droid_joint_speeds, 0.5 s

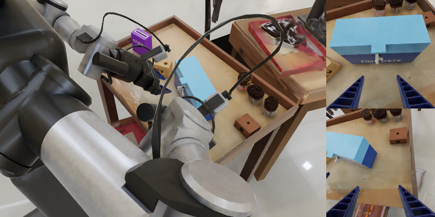R joints -30 -99 56 -143 -16 37 11, 348 -243 192, 66 24 -71, 3 -95 -30, 69. L joints -48 30 -68 -116 2 81 21, 404 -20 135, 71 -24 -66, -35 -94 -3, 59. Camera -23 -537 853, 39 48 -79, 78 -63 0

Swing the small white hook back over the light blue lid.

done
